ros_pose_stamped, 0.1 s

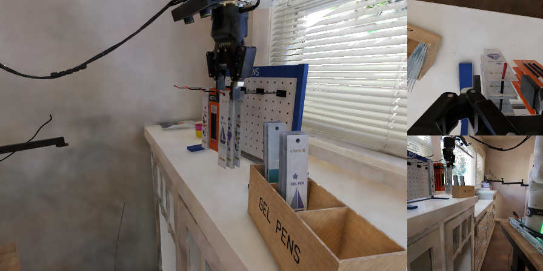R 537 -139 228, 0 0 -100, 21 98 0, 50. Camera 163 -463 272, 66 70 -27, 73 -68 0
pose: {position: {x: 0.5375, y: -0.1386, z: 0.2277}, orientation: {x: -0.108, y: -0.994, z: 0.002, w: 0.001}}
gripper: {position: 0.0502}

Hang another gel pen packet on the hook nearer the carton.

pose: {position: {x: 0.5331, y: -0.1386, z: 0.2587}, orientation: {x: -0.108, y: -0.994, z: 0.002, w: 0.003}}
gripper: {position: 0.0496}
